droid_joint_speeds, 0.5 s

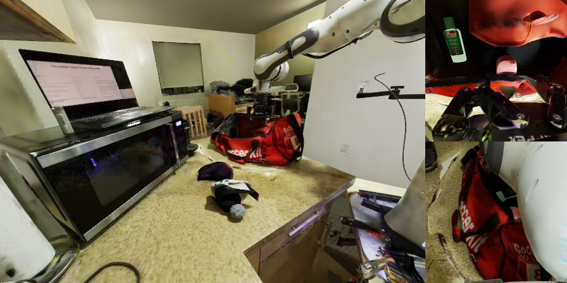R joints -27 16 6 -98 6 109 -112, 580 -202 177, -5 14 -99, -100 1 5, 74. Camera 347 613 408, 54 -76 -37, -83 -55 -7

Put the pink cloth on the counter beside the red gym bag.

[0.02, 0.08, 0.00, -0.11, 0.00, 0.19, 0.00, 0.17]
